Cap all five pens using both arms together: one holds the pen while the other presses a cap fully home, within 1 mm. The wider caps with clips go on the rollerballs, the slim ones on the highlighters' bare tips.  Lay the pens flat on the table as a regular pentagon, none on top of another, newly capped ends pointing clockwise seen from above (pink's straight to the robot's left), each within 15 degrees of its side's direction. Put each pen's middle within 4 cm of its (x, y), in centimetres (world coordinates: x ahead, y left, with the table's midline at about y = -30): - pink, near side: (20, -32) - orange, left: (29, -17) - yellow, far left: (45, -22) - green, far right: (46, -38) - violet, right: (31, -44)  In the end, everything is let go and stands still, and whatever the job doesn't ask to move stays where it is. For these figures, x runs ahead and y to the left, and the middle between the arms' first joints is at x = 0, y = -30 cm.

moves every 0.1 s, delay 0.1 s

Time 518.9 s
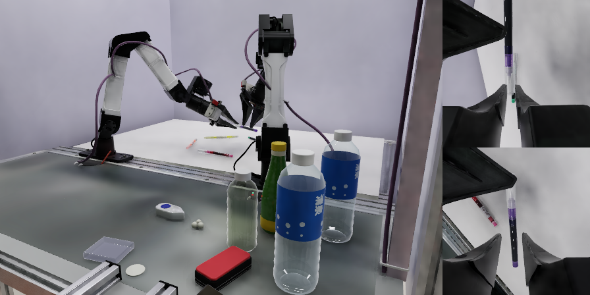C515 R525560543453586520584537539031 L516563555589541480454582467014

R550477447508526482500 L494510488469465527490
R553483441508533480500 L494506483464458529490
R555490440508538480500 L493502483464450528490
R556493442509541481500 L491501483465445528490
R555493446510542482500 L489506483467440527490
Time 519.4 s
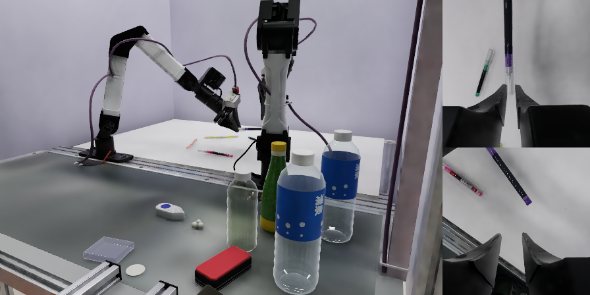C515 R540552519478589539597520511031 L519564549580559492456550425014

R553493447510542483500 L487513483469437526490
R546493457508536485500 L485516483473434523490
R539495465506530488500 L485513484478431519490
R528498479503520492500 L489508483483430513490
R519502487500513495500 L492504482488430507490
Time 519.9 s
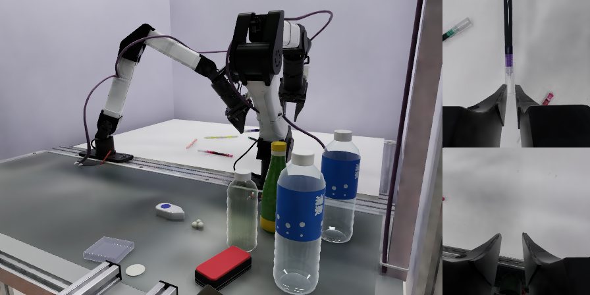C515 R555548499512584553595506470031 L521565539561578515510511401014

R512503495499508496500 L496507482492439502490
R509503498498505497500 L500511484495447498490
R508502499498504497500 L499520492498461497490
R509501500499504497500 L500526499501472497490
R508501500499503497500 L496529506503482499490
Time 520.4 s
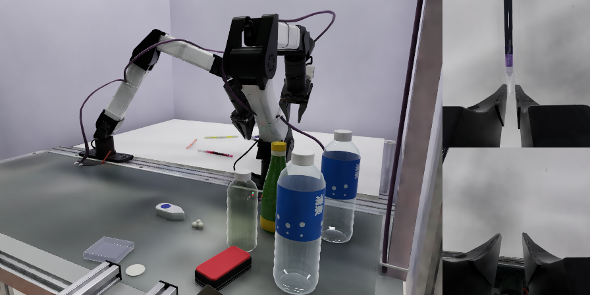C515 R557549497517583552593505463031 L524571527543583536567498425014

R507501501499503497500 L494530509505489500490
R505500501 L492529508506494501490
R504500502 L492528508506496502490
R503499503 L495521507506497501490
R501499503 L496515507506498501490
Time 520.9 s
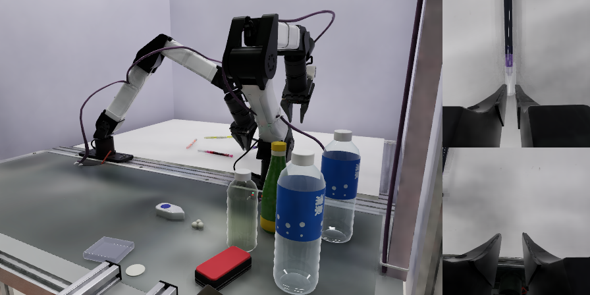C515 R559549497521584551592502460031 L523580528540584538572497431014

R500499502 L496510507507498501490
L495507507507498501490
L494506507507498501490
L493506507507498502490
L492506507506499502490
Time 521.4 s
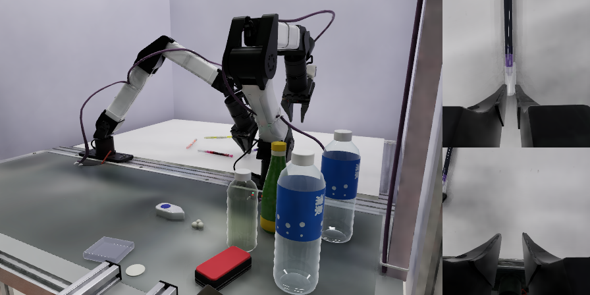C515 R559548497521583552592501460031 L524581528541583539573496431014

L493505507506499502490
L493504506506499502490
L496501504505499501490
L498499503503500501490
L499499502
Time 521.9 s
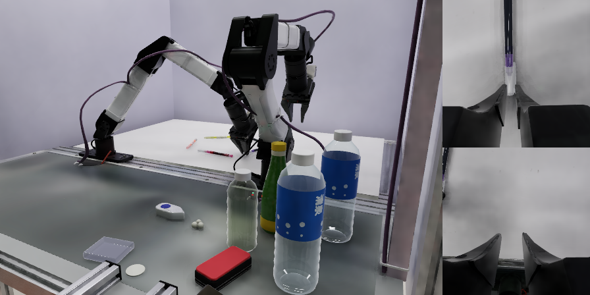C515 R559548497521583552592501460031 L522583529539582543573501432014

hold
hold
hold
L500500501500500500533
L500500500500500500533
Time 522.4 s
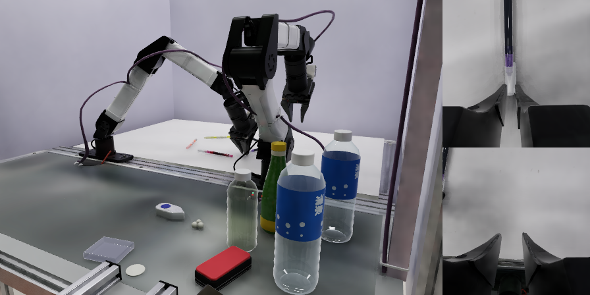C515 R559548497521583552592501460031 L522582529539581544573502432015

L500499500500500500529
L500498500
L500493500
L500489499
L499478500
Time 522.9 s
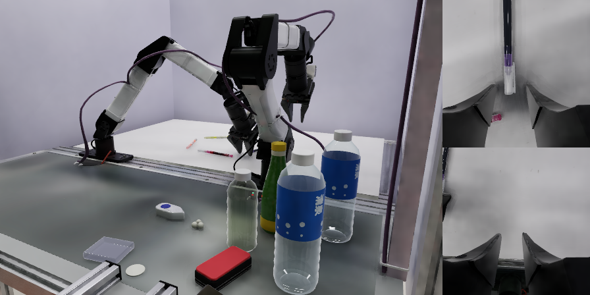C515 R559548497521583552592501460031 L522583529539581544573502432045

L499466500500500501500
L495452502
L490441505499500498500
L469443513498501498500
L454443520497501498500
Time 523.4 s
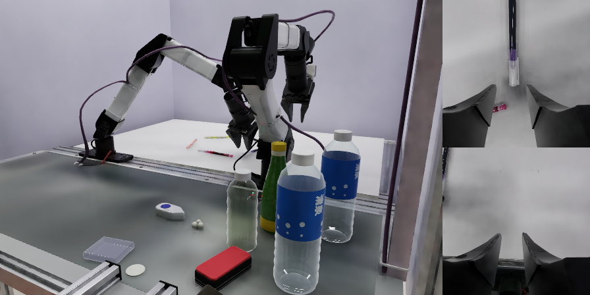C515 R559548497521583552592501460031 L519574530536582544573505432045

L436452526496502499500
L427464530495503501500
L423475529495504502500
L424479526494505501500
L426480524495506499500
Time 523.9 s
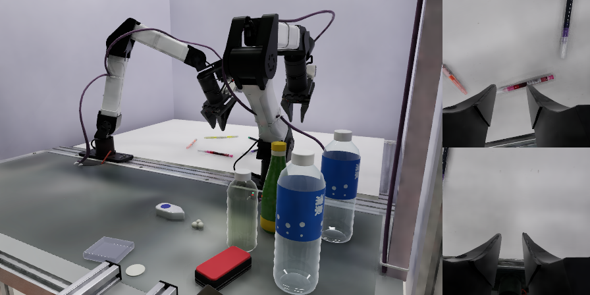C515 R559548497521583552592501460031 L495562541535583543573504432045

L428479523496507498500
L428480522497509497500
L429482521497510497500
L428485519497511498500
L429487517497513499500
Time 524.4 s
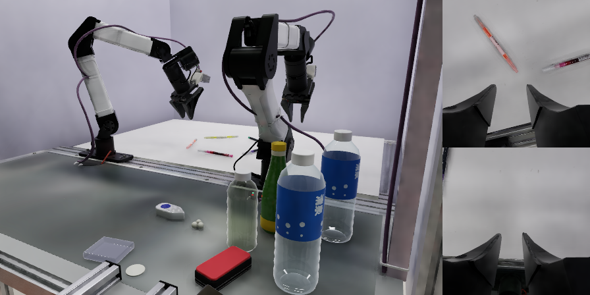C515 R559548497521583552592501460031 L463553556539582541572501431045

L438489515498512499500
L446492512499511500500
L466497504499510500500
L480501497498510501500
L494503491497509500500
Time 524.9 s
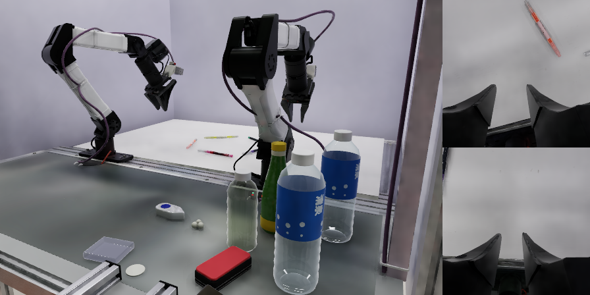C515 R559548497521583552592501460031 L442548566539581543571503430045

L500503490496508499500
L502502490496505498500
L502501491497504497500
L502501492497503497500
L502501492497503497500
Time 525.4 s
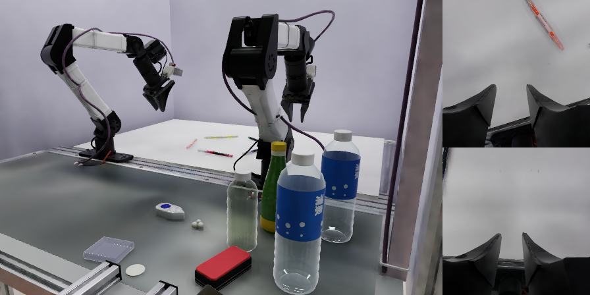C515 R559548497521583552592501460031 L441549564540582540567503426045

L502500494497502497500
L502500496
L501500498
hold
hold
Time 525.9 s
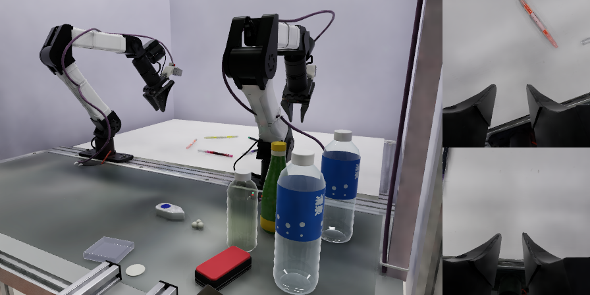C515 R559548497521583552592501460031 L442549563543582537566499425045

hold
hold
hold
hold
hold
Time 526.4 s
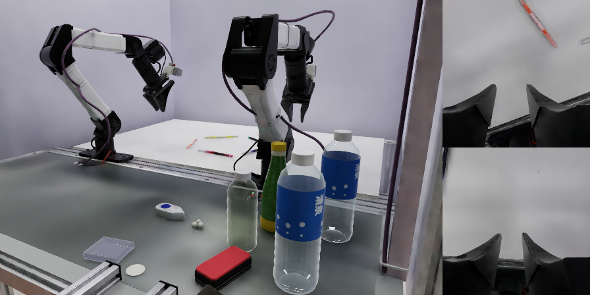C515 R559548497521583552592501460031 L442549563543582537566499425045

hold
hold
hold
hold
hold
